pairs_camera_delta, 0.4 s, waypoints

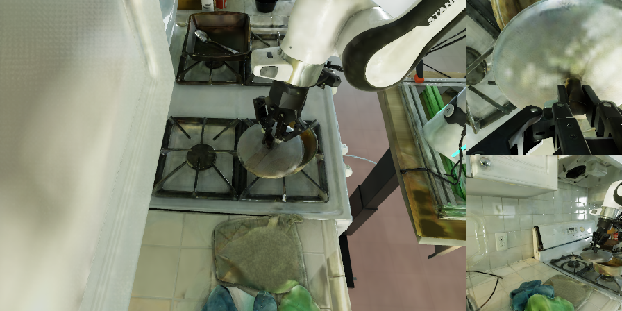R 85 -33 694, -19 71 68, 73 56 -39, 20. Camera 715, -1 -53 -85

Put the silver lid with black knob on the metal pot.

position x=+36 y=-28 z=+20 rotation rx=+1.9 ry=-1.1 rz=-2.1 grip=-20
